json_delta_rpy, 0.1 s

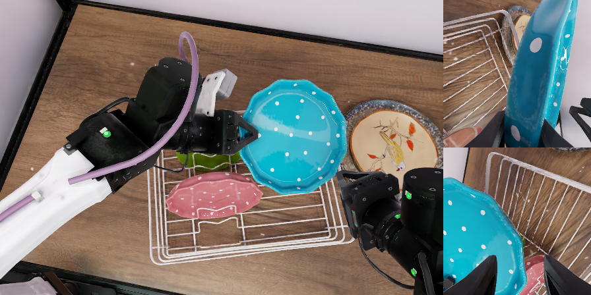R 288 -180 245, 58 29 -76, -63 -44 -64, 37. L 347 -8 249, 31 -76 -57, -16 -64 75, 19. Camera 151 1 758, 31 6 -95, 18 -98 0

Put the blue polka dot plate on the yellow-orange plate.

{"right": {"position": {"x": -0.1, "y": 5.7, "z": 3.2}, "rotation": {"roll": -0.1, "pitch": 0.0, "yaw": 0.1}, "grip": 0.43}, "left": {"position": {"x": 7.9, "y": -1.5, "z": -7.6}, "rotation": {"roll": -0.9, "pitch": 0.7, "yaw": 0.7}, "grip": 0.00}}
